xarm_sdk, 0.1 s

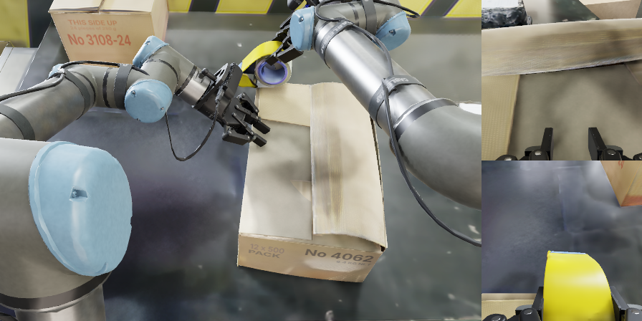R 774 -107 260, 11 64 -76, 99 -13 4, 56. L 575 -81 180, -21 -79 -57, -97 26 0, 36. Camera 3 0 855, 59 -4 -80, -2 -100 3
right.set_servo_cartesian([774.2, -107.5, 260.1, 177.2, -40.5, 84.4])
right.set_gripper_position(541)
left.set_servo_cartesian([575.3, -81.5, 179.8, 179.7, -55.2, -104.8])
left.set_gripper_position(346)

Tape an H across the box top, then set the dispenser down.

right.set_servo_cartesian([771.6, -124.1, 258.1, 177.1, -39.1, 83.9])
right.set_gripper_position(155)
left.set_servo_cartesian([575.3, -81.5, 179.8, 179.5, -55.2, -104.7])
left.set_gripper_position(351)
